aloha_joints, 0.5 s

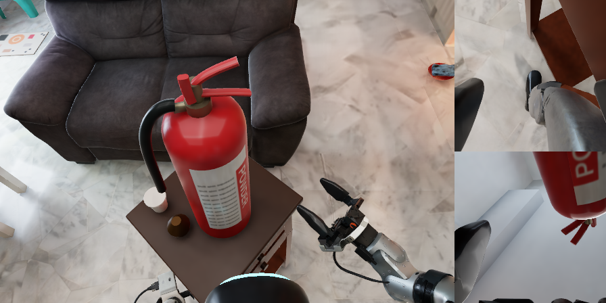R joints -56 -104 104 -35 -77 53 -30, 266 -144 1013, 71 67 20, -70 64 31, 89. L joints -12 7 16 80 -4 -5 -8, 187 228 557, 46 7 -89, 24 -97 5, 89. Camera -1 0 1579, 57 4 -82, -6 -99 -8
[-0.214, 0.130, 0.285, 1.389, -0.072, -0.090, -0.134, 0.99, -0.973, -1.810, 1.821, -0.618, -1.343, 0.920, -0.529, 0.99]

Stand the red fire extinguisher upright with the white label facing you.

[-0.214, 0.130, 0.285, 1.389, -0.072, -0.090, -0.134, 0.99, -0.961, -1.795, 1.815, -0.629, -1.338, 0.921, -0.521, 1.00]
